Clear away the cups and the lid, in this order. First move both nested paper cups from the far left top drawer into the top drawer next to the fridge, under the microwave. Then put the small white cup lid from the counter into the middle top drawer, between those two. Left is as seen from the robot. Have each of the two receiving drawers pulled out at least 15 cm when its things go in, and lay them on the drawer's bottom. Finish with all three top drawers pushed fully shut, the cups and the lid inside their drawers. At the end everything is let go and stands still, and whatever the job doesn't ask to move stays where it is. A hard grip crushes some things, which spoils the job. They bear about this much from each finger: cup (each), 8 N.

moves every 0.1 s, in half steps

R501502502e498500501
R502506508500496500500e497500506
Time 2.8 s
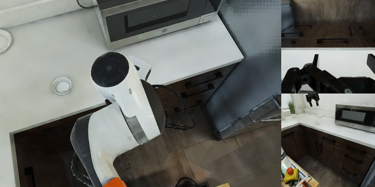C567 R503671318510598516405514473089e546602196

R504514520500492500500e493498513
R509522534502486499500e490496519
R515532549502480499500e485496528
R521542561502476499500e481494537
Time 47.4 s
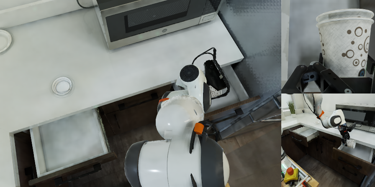C567 R586755362541590515533501406073e526626267

R528612531
R532610531
R537608530
R553596535
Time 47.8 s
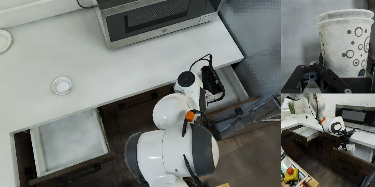C567 R587769363542589515534500406073e526635275

R565586538
R572576541
R573568540
R565562538
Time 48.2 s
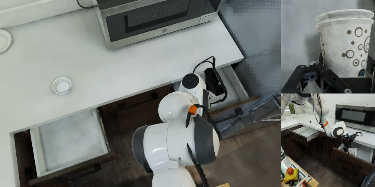C567 R595778366543589515533500406073e529643281

R556558534
R542546528
R529536521
R520526517498496501512
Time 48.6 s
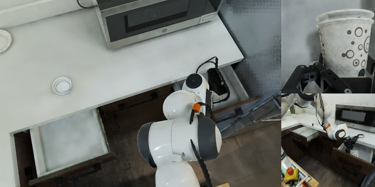C567 R599782368543589515533500405073e532647284

R516522514498496501512
R517520511498496501509
R519520510
R518520509
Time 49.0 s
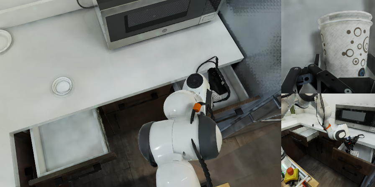C567 R600783369542589516534501406085e533648284

R513516507
R506510503
R499504503
R496498500
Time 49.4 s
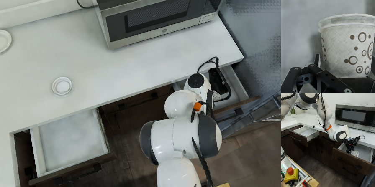C567 R601785370543589516535500406085e534651286

R497496499
R487472493
R477452487
R467426481
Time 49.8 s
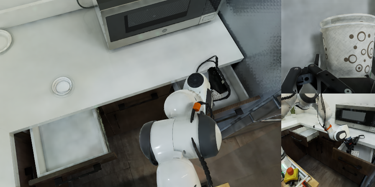C567 R600783371542589517535501406085e533650285

R461408473
R465396455
R470392443496504505500
R483394434497504506500
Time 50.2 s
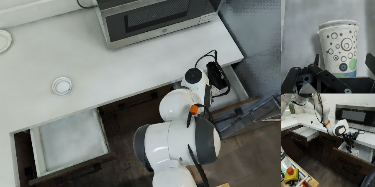C567 R596771372542589519536503407085e530641280

R492396430495504507500
R499396426495502507500
R499398426496502509500
R495426435497502506500
